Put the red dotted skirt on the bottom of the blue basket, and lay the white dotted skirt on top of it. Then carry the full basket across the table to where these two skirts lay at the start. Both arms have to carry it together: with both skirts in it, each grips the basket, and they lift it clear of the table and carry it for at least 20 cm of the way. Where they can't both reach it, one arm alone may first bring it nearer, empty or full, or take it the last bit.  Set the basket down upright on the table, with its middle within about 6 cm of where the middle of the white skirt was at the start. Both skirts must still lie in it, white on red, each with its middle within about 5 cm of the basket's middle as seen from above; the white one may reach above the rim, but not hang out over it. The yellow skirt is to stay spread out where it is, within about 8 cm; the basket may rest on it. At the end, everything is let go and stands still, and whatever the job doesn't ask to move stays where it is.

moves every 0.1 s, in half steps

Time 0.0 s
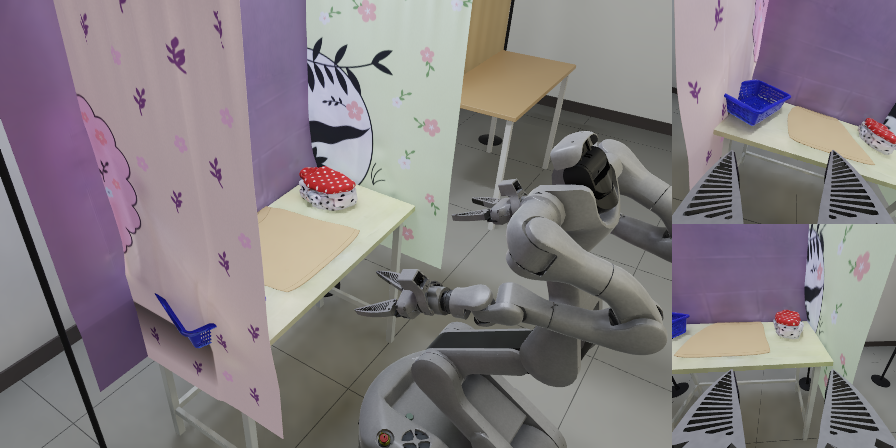C535 R604767654428537559563499578119e717721536 L521765550426537557547468582118e660722463 E500533

B505499494
B510498491
B514497489
B518497487
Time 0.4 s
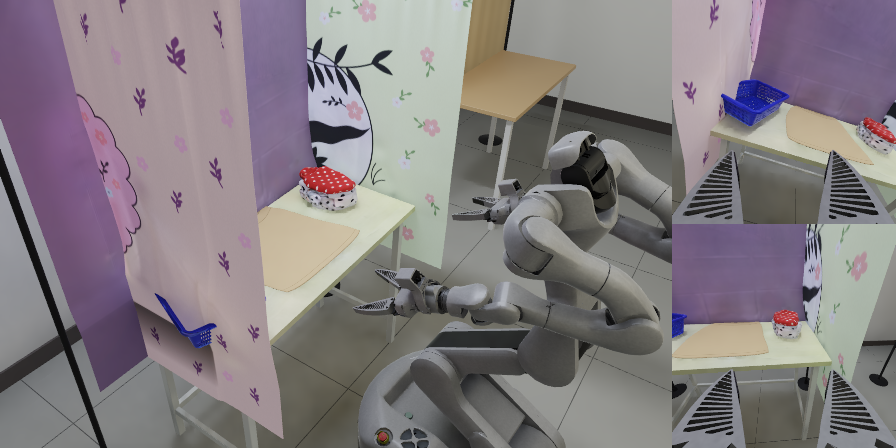C535 R604767655429537560564499577119e715721535 L520765553427537558549468581118e658722464 E500533

B520496487
B521495487
B522495487
B522495487
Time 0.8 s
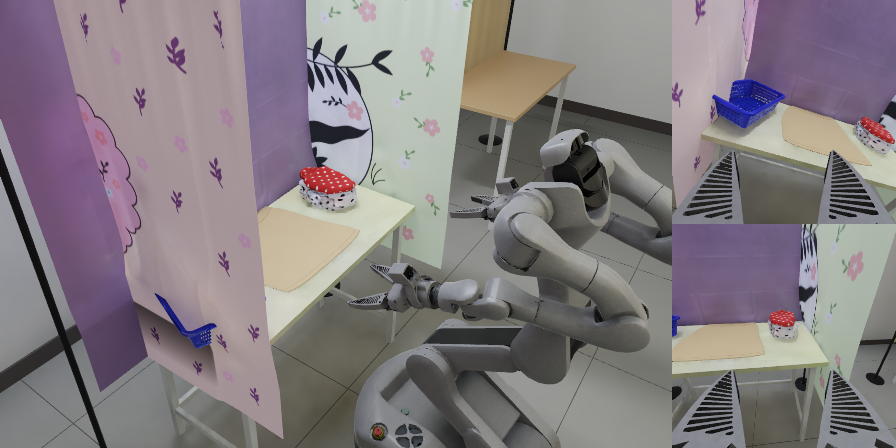C535 R603767658431537562566500575119e711721536 L516765558429537560551468580118e652722466 E500533

B522495487
B522495487
B521494487
B521494487
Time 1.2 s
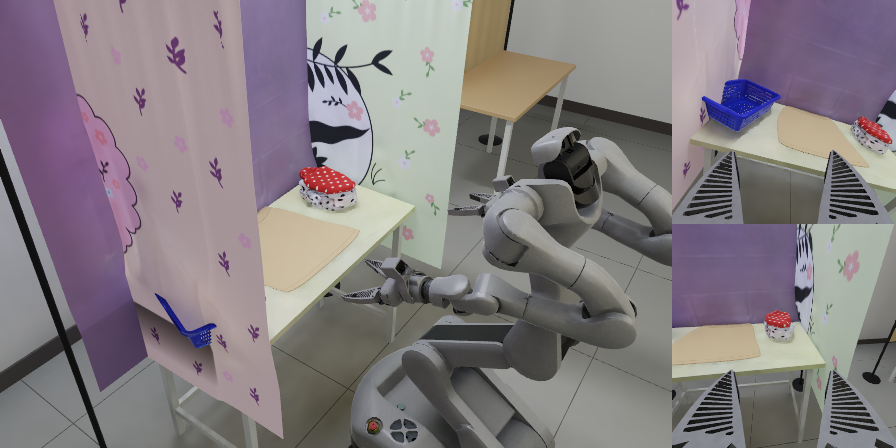C535 R602767662432537563568500573119e707721536 L513765564430537562553468579118e646722468 E500533

B521494487
B521495487
B522495487
B522495487
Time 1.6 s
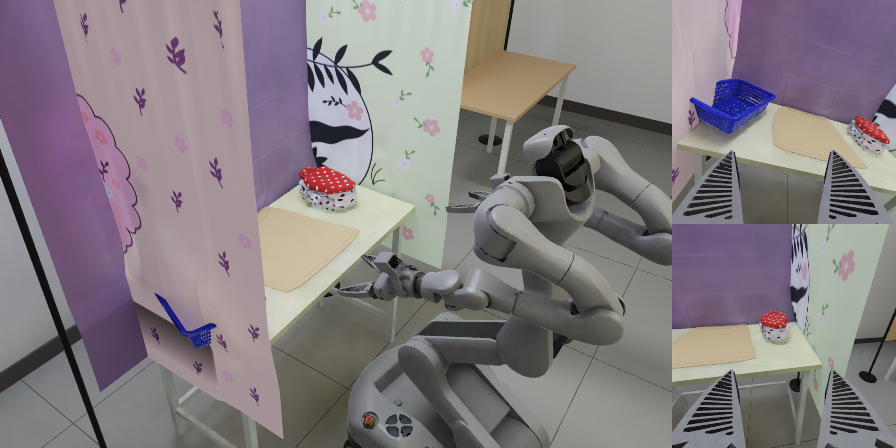C535 R602767665434537565570500571119e703721537 L510765570432537563555468577118e640722471 E500533

B522495487
B522495487
B522495487
B522495487
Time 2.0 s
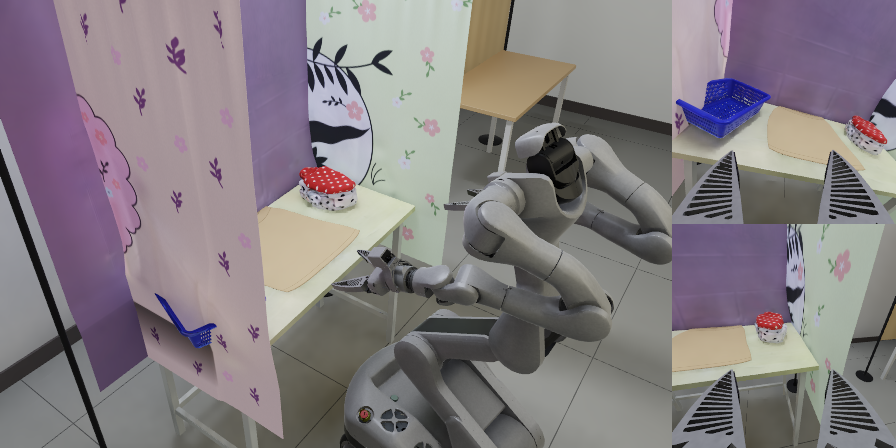C535 R601767669436537567572500570119e699721539 L506765576434537565557468576118e635722473 E500533

B521494487
B521494487
B521494487
B522495487
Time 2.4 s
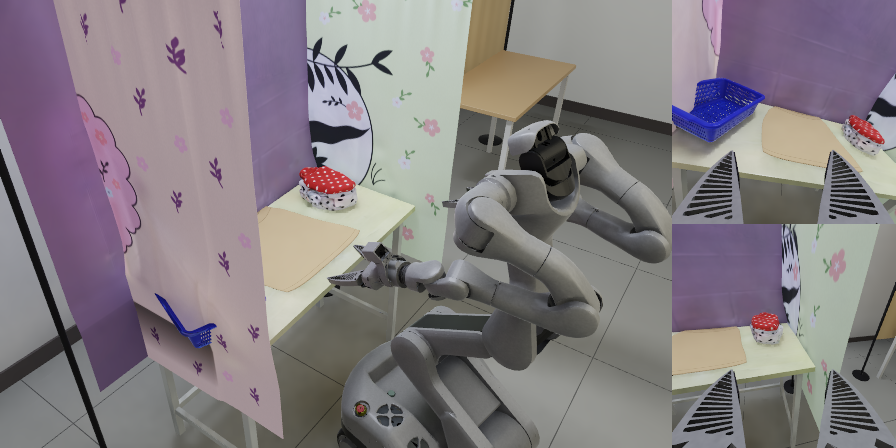C535 R601767673437537568574500568119e695721540 L504765583435537567559468574118e629722476 E500533

B522495487
B522495487
B522495487
B522495487
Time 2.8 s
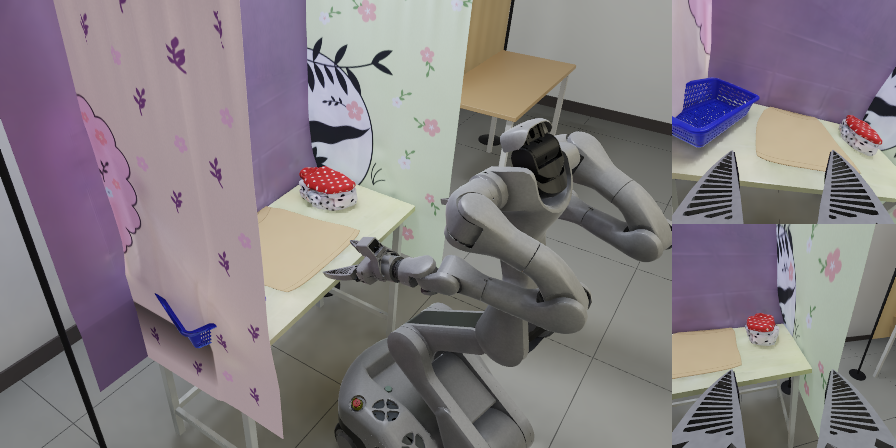C535 R600767677439537570575500566119e691721541 L501765589437537568561468573118e624722479 E500533

B522495487
B522495486
B522495487
B522495487
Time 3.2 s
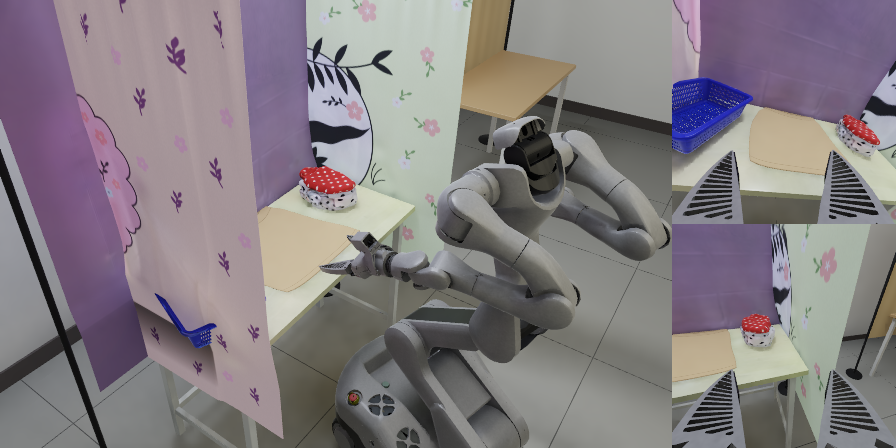C535 R600767680441537572577500564119e687721543 L498765595439537570563468571118e618722483 E500533

B522495487
B522495487
B522495487
B521495487
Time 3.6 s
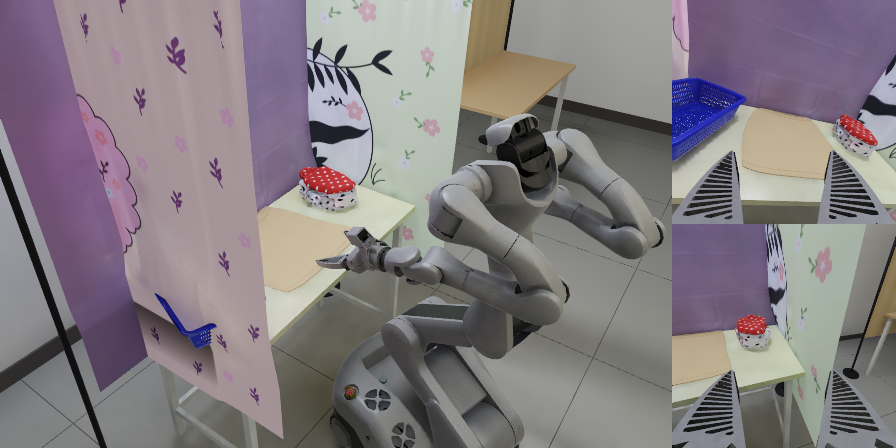C535 R600767684443537573578500562119e684721544 L496765601440537571564468570118e614722486 E500533

B521495487
B521495487
B522495486
B522495486
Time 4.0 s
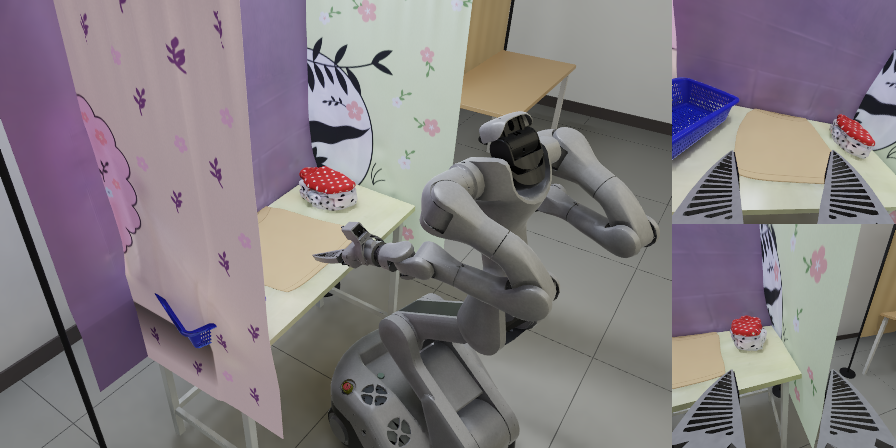C535 R600767688445537575580500560119e680721546 L494765608443537573566468568118e608722489 E500533

B522495487
B522495487
B517496491
B512496494
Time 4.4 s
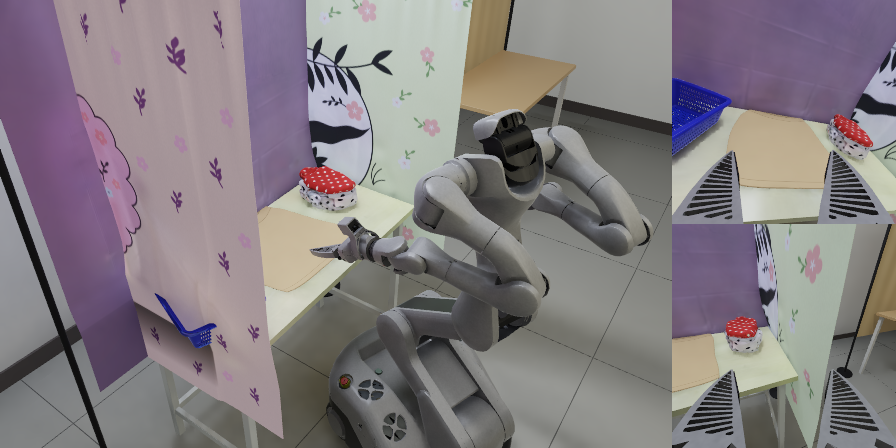C535 R600767691446537576581500558119e677721547 L492765614444537574568468566118e603722493 E500533

B508497497
B505498499
hold
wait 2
R473504513501498498500 L484504498
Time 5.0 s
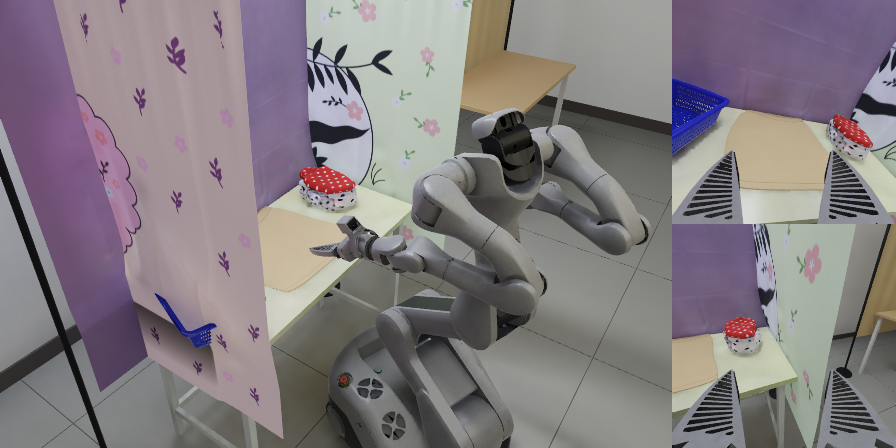C535 R599767693447538576582499558119e676722549 L491765615444537574568469566118e601723494 E500533

R447508525501496496500 L466508495497502500500
R432506532502494494500 L461508499497502500500e448540486
R451496526504496495500 L475502504e447522474
R451496526505496496500 L475506504498504503500
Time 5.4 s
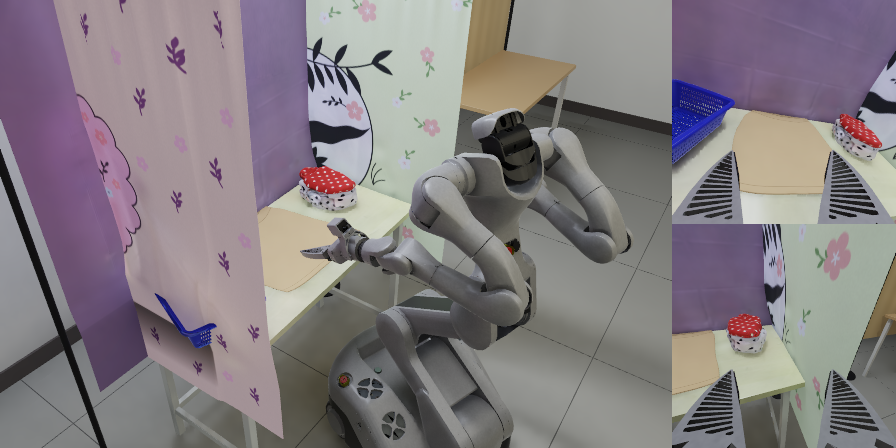C535 R588769697446539574580496560119e673736559 L484767614445538574568470567118e594729492 E500533

R441504529504494495500 L464510498
R432504534502494494500 L461510499497502500500
R453498527 L476504502e450514480
R454496528504496498500 L475504504499502502500e445508474
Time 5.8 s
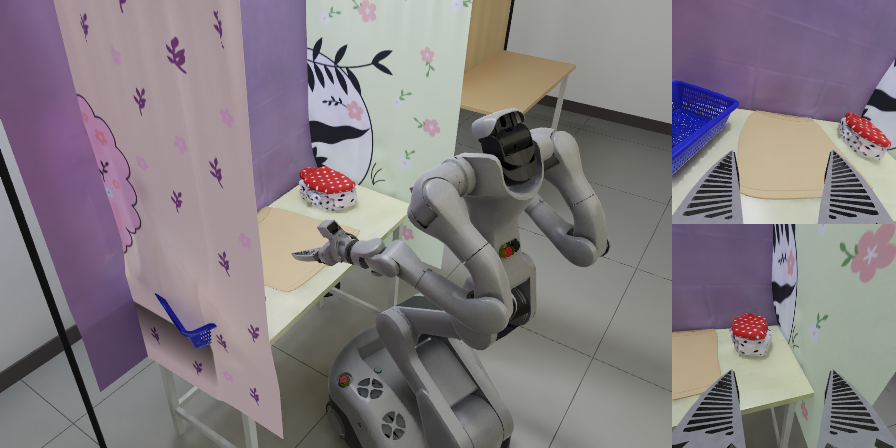C535 R577771702445541573577493563119e668749571 L478770613445540574569472567118e586734491 E500533

R443506530504494495500 L464508498495504504500
R434506536503494492500 L458508499
R453498527504496495500 L473504503
R454496528502496497500 L474504501499502502500
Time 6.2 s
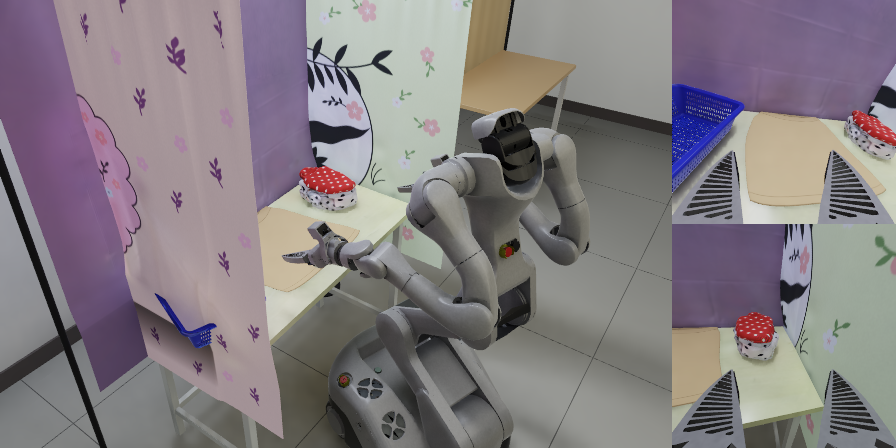C535 R566773707443542571574489566119e661757584 L471771612445541573570474567118e578737490 E500533

R443506530502496494500 L467508498496502502500e458512496
R434504536503494492500 L461510499496502502500e451516496
R454498528504496495500 L473506500
R455498527504496495500 L473506500497502500492
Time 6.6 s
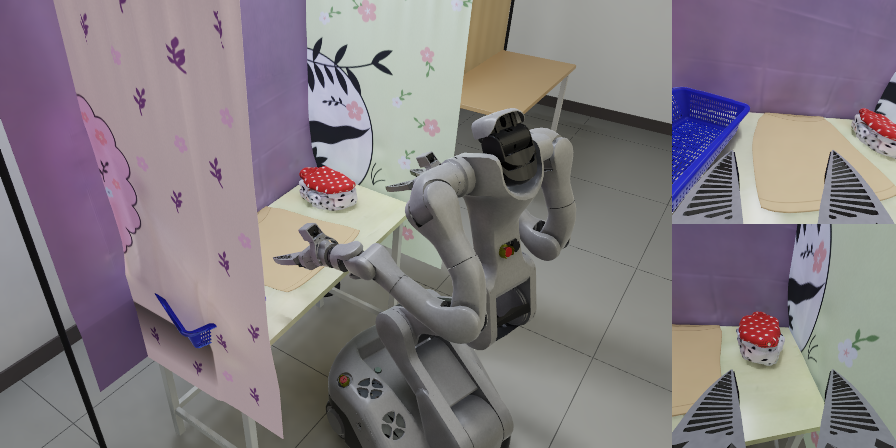C535 R555774712443544569572486568119e653762595 L464773611445542572571477567116e571740490 E500533

R441506529503494492500 L464510498494504501492
R434504536503492492500 L460510500496504502500
R454498528504496495500 L474504501
R454500526504494495495 L473506500497502500494
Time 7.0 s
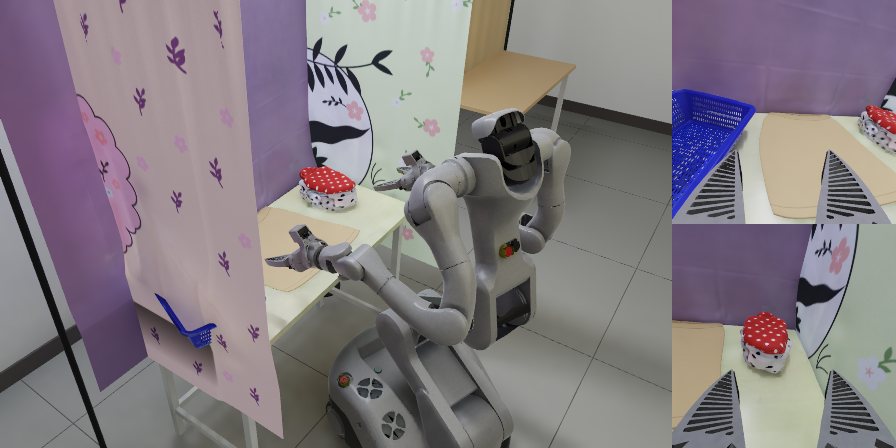C535 R546776717442546567568482571119e646764605 L458775611446544572572480566110e565742491 E500533

R443506530502492491495 L464510498494502501494
R433506533503492490500 L461510499496502502500
R452498524505494494500 L474504501499502502500
R454500526503494492500 L471504499496502502492
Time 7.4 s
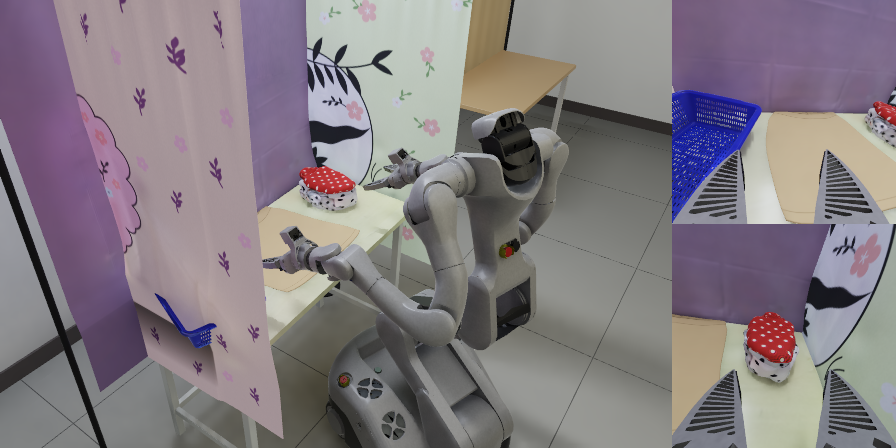C535 R534778722441549565563476574114e638764617 L451777610447546571573482566103e558743491 E500533

R441506529503492490500 L462506497493504502492
R434502536503490490500 L458510496493504502500
R454498526503492492500 L471506499
R452500524503492492490 L471506496496502502488
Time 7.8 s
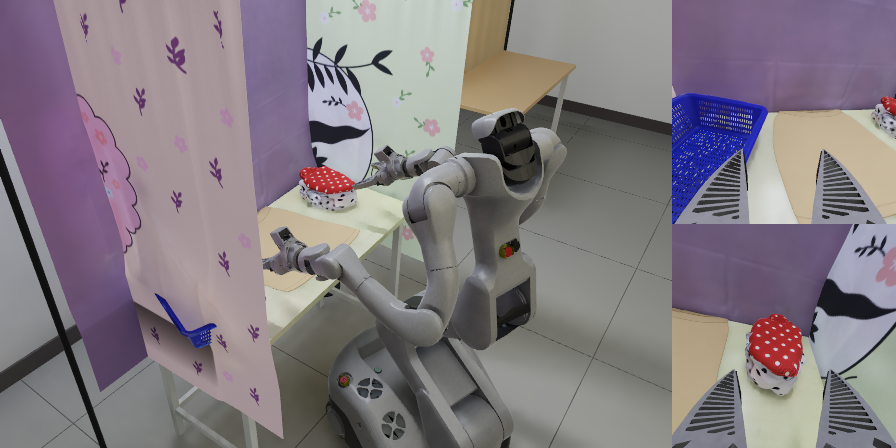C535 R524779728441552562556471577111e630762628 L444779609447548571574485565093e551743492 E500533

R439508525503488490490e456480547 L462508494493502502488
R432504532504488488500e448474556 L456510495492504504494
R449496525503492492500 L470506497493502502500
R449494525503490492494 L468504496493502502486
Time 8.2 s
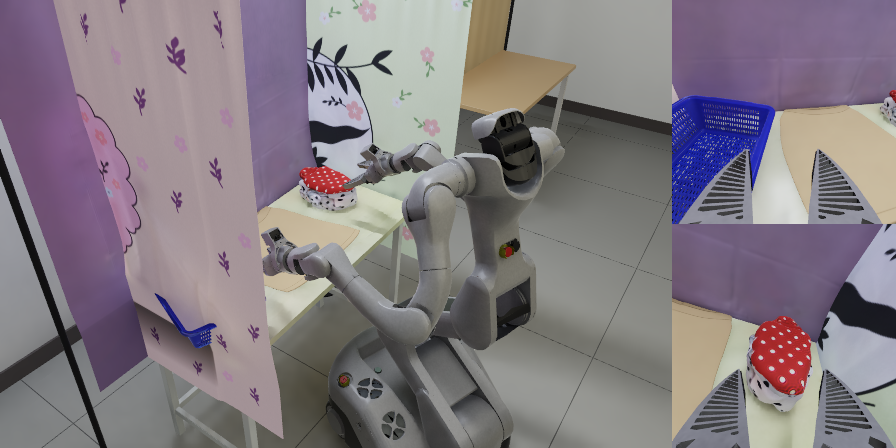C535 R513782733441556559548466581102e622757638 L438781608448550569576490565080e543742492 E500533

R437504525504488488494 L462508494492504504486
R432500532504488488500 L458508494492504504494
R449494525503490492500 L468502496495502504500
R457494521502492494494 L473500500495502504486
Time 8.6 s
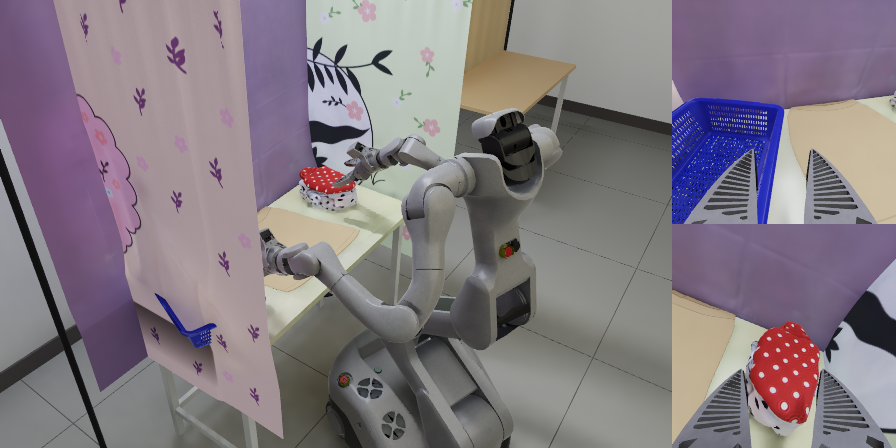C535 R503783738442559556540461583095e615751646 L431783607448553567577494564066e537741493 E500533

R459500515502492494494e466474519 L476504499496502502487
R460496513502494494500 L478504499496502502494
R466498509501494496500 L483502500
R473496510502494497500 L486500502
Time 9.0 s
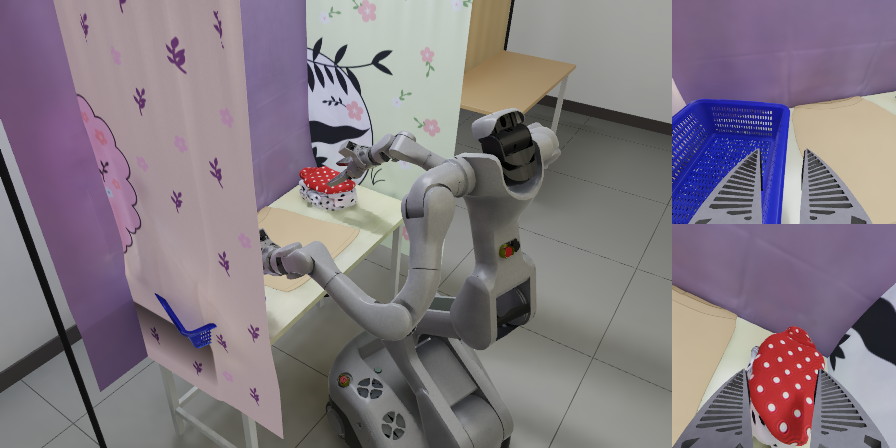C535 R497784741442561554534459584091e610747650 L427785606449554566577496563055e533740493 E500533

R480496507 L489500502499502502500
R482498504501496498500 L489498502
R482500501 L492498501
R482498501500496497500 L492498501498502503500
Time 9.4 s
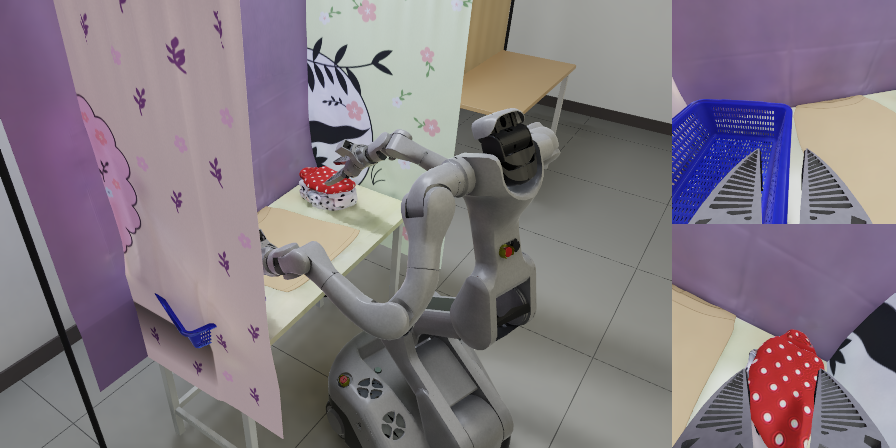C535 R494784742443562553532457584091e608745652 L425785606449555566578497563055e532739493 E500533

R483500500 L493498502
R484498501 L493498502
R487500498500498500500 L493498502
R489498494 L495496504
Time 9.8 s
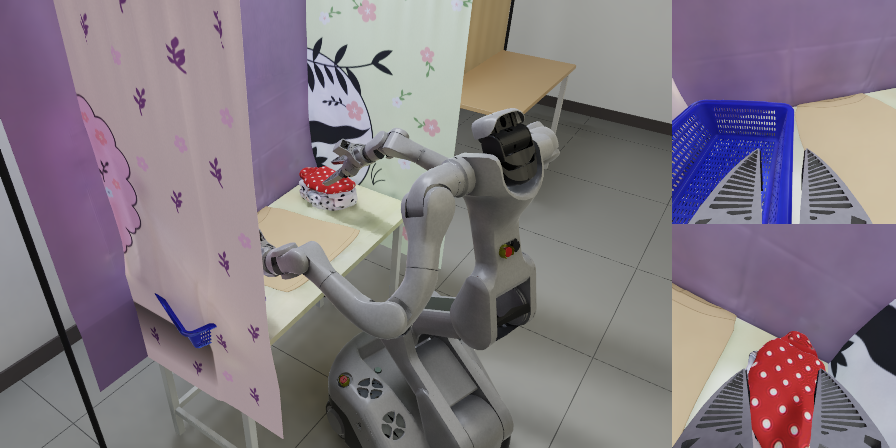C535 R492784743443563553531457585091e606743653 L424786606449555566578498562055e530739493 E500533

R492498494 L498496503
R494500495 L500498503
R495500496
R494498495
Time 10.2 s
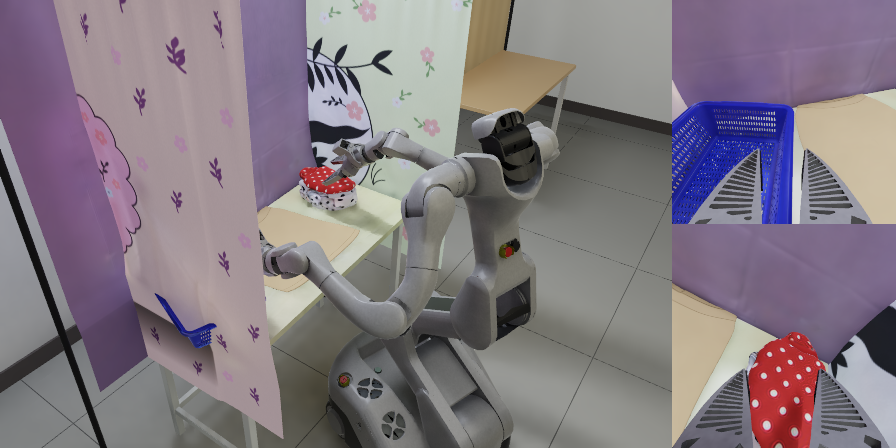C535 R492784743443563553531457585091e606743653 L424785606449555566578499562055e530739493 E500533

R496500495
hold
hold
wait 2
R489520504 L494522511
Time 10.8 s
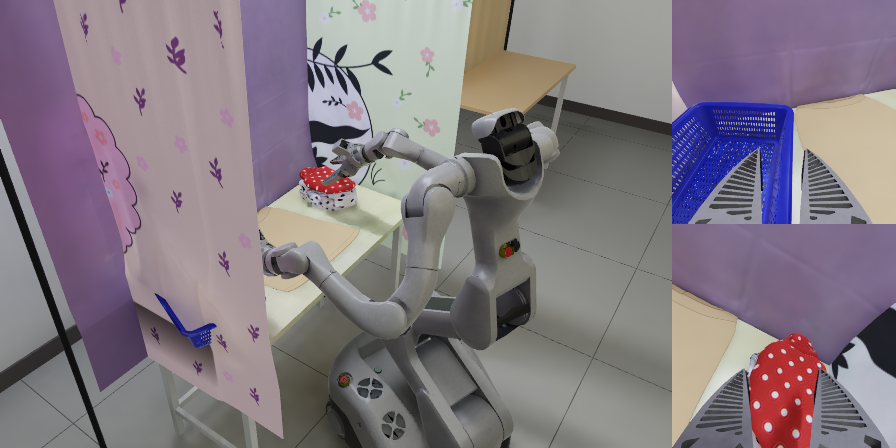C535 R491784743442563553531457585091e605743652 L424786607449555566578499562055e530739494 E500533

R481536506 L491538518500502500500
R479538505 L487534518
R485518504 L489514512
R489514504 L490512510502502501493
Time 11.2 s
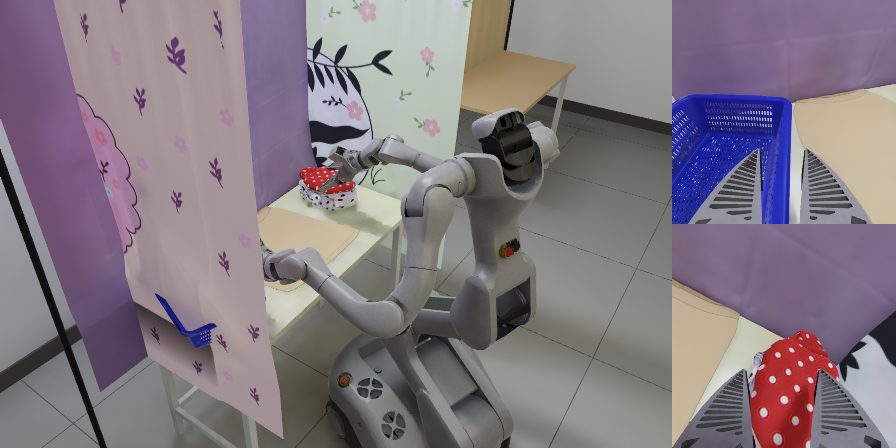C535 R488791743442563552530457585091e603742651 L423793610450555567579498561054e529740496 E500533

R488514506 L489516512500504500493
R488516506 L490516510
R491510506 L491508508
R494508505 L494506508
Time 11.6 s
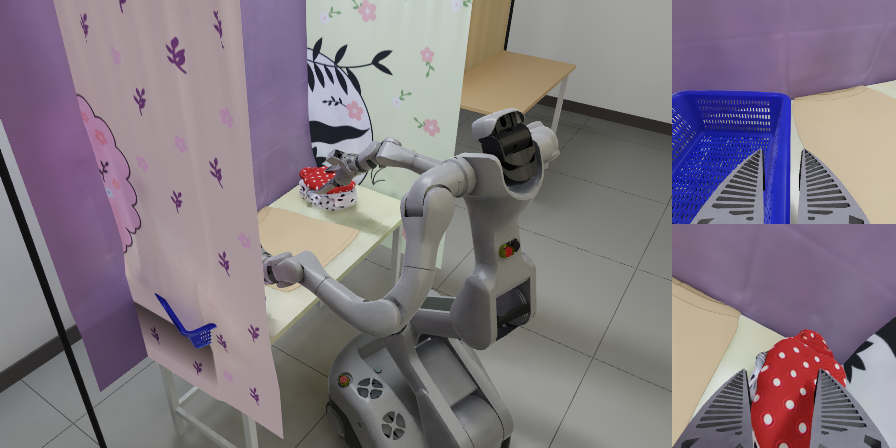C535 R486794744442563552530457585091e601741650 L422797611451555567580498560048e527740497 E500533

R494506505 L494506508
R494504505 L492506507
R494504505 L492504507
R495504506 L492504507
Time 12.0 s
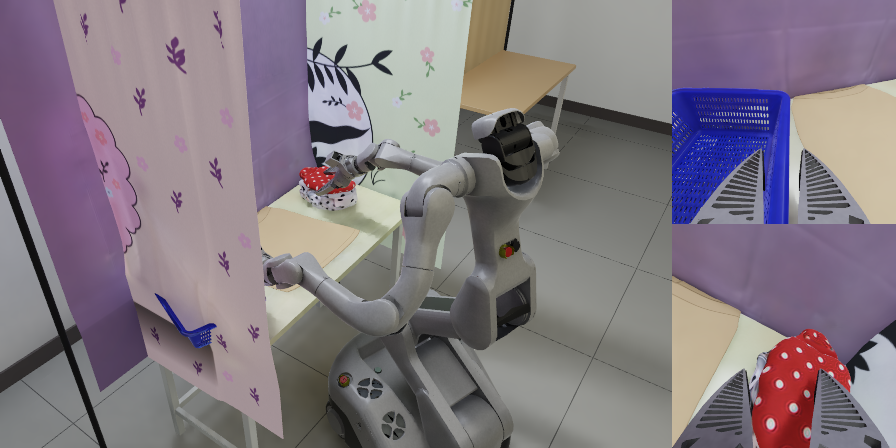C535 R485796744442563552530457585091e600741650 L422798612451555567580498560048e526741498 E500533

R496502505 L494502505
R498498506500500500460 L494498501500502503460
R499496504500500500460 L494496501500502503460
R499496504500500500460 L497498500500500500471
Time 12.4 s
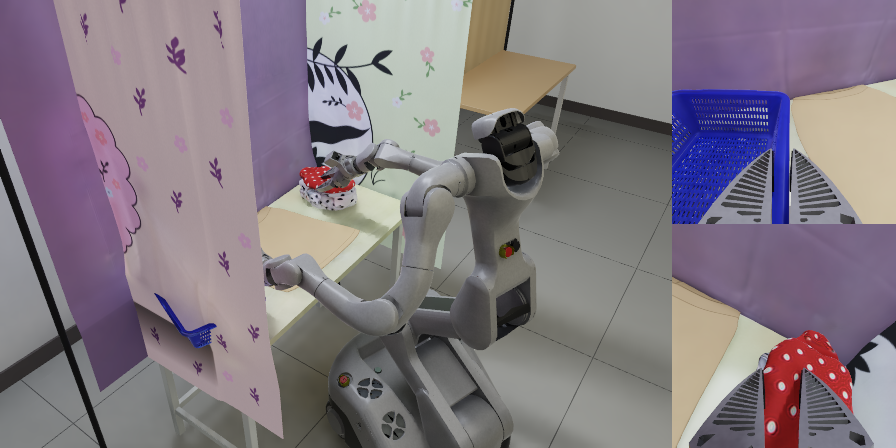C535 R484796745442563552530457585043e599740650 L421799613451555568581499559022e526741498 E500533

R502500501500500500460 L498500499500500500478
R502500501500500500462 L498500499500500500478
R503502502500500500480 L498500499500500500478
R503502502500500500482
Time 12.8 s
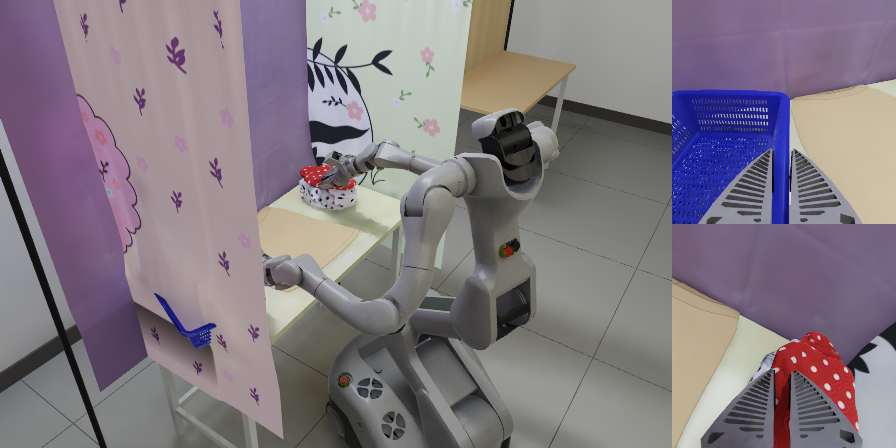C535 R484796745442562552530457585019e599740650 L421799613451555568581499559022e526741498 E500533

R503502500500500500482
R501502498500500500482
hold
hold
